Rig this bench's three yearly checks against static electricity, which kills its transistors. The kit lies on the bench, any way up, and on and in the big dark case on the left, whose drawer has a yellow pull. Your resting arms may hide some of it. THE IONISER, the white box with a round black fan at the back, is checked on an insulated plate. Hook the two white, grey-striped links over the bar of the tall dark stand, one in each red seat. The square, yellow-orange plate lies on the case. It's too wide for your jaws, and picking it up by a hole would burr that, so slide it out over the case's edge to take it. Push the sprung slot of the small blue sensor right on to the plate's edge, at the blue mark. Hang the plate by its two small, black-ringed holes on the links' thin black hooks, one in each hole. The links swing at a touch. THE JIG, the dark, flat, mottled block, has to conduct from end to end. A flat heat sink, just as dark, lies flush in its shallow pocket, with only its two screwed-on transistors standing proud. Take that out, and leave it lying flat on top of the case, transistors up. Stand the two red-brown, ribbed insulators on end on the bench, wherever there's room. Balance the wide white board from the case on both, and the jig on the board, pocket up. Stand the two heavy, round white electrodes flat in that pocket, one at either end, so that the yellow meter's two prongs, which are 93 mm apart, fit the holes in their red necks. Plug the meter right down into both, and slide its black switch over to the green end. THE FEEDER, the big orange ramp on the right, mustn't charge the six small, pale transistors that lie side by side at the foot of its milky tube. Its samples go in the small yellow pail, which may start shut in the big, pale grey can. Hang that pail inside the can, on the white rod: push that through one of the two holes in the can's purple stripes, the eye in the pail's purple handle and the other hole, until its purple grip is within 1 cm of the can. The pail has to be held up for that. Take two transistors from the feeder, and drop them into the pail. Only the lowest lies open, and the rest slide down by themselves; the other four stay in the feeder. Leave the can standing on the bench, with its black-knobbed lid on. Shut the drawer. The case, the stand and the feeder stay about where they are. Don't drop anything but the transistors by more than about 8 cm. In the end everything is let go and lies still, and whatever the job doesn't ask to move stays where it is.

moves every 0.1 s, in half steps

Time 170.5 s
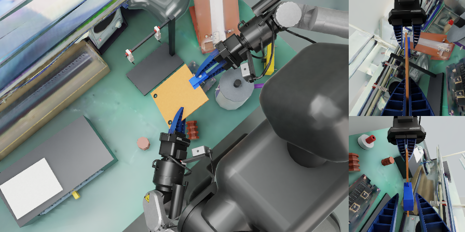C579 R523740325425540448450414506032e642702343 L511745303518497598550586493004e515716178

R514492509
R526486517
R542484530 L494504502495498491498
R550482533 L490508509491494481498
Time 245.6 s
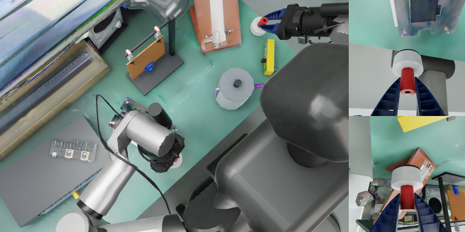C579 R578765383435570531461505408026e665671334 L505761265524596485553500585025e459686220

R424484447504468502490 L450456549511478509490
R397486450505464503490 L435472568510476505490
R380484449505462503490 L420482584508474503490
R376484444505460503490 L409494591506476500490
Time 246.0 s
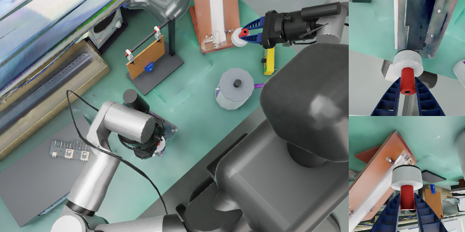C579 R559764371429569516485507401026e659673342 L491757279523597494538497593025e458682222

R376482444507460502490 L410500588503482495490
R380480440506462500490 L417504576502484496490
R379476433504462502490e429524555 L429504568502486496490
R386474425503462503490e425526551 L449512551496484490490
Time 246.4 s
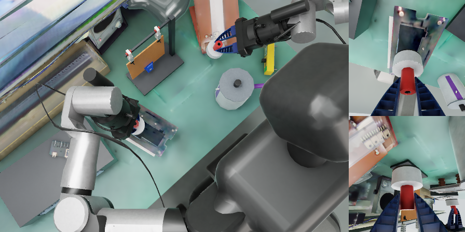C579 R537762358429570498512510401026e646679353 L475759293527596496527496596025e459684232

R391474422503462500490 L458520540491478487490
R397474417501466499490 L474530525491482487490
R400470414503468500490 L485534519494488490490
R411474421503470500490 L495530510496494496490
